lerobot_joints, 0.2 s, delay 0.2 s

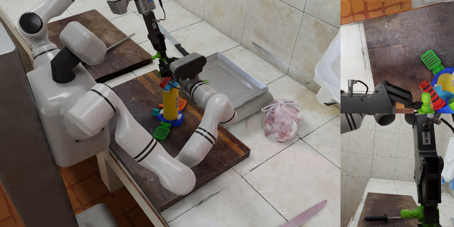R joints 21 87 -81 -94 -54 -75 110, 316 -38 349, 10 99 -12, 99 -8 15, 17. L joints -102 -66 112 72 70 99 -66, 314 -25 370, 10 -39 -92, 13 92 -37, 20. Camera -221 -833 1010, 42 60 -68, 82 -58 0
{"right_j1.pos": 21.1, "right_j2.pos": 87.2, "right_j3.pos": -80.5, "right_j4.pos": -94.4, "right_j5.pos": -54.4, "right_j6.pos": -75.0, "right_j7.pos": 110.3, "right_grip.pos": 28, "left_j1.pos": -102.0, "left_j2.pos": -65.6, "left_j3.pos": 112.5, "left_j4.pos": 72.1, "left_j5.pos": 70.3, "left_j6.pos": 98.5, "left_j7.pos": -66.4, "left_grip.pos": 32}

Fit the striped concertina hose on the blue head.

{"right_j1.pos": 21.1, "right_j2.pos": 87.2, "right_j3.pos": -80.5, "right_j4.pos": -94.4, "right_j5.pos": -54.3, "right_j6.pos": -74.9, "right_j7.pos": 110.3, "right_grip.pos": 52, "left_j1.pos": -102.1, "left_j2.pos": -65.6, "left_j3.pos": 112.5, "left_j4.pos": 71.8, "left_j5.pos": 70.3, "left_j6.pos": 98.8, "left_j7.pos": -66.3, "left_grip.pos": 8}
